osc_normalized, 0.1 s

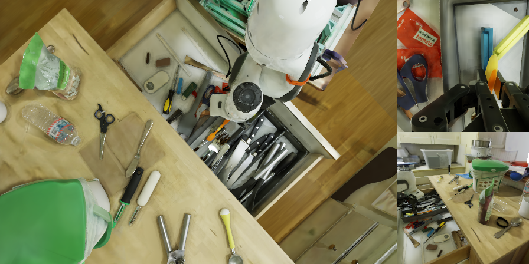R 348 82 -158, 0 5 -100, 32 95 5, 15. Camera 495 23 771, -3 -2 -100, -53 85 0

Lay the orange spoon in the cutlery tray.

[0.000, 0.000, 0.000, 0.000, 0.000, 0.000, 0.99]
